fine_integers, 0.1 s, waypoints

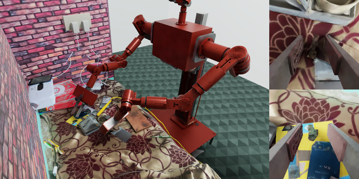R 673 -162 55, 68 21 -71, 30 -95 0, 38. L 551 37 17, 14 -50 -85, -96 -28 0, 32. Camera 819 717 793, -46 -68 -56, -83 56 0
67320,-16212,5531,-27701,-4234,-11494,3771,55096,3727,1726,21967,-16455,6125,3250

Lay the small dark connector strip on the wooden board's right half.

67288,-16095,5493,-27728,-4378,-11445,3844,55032,3658,1621,21964,-16401,6176,3007
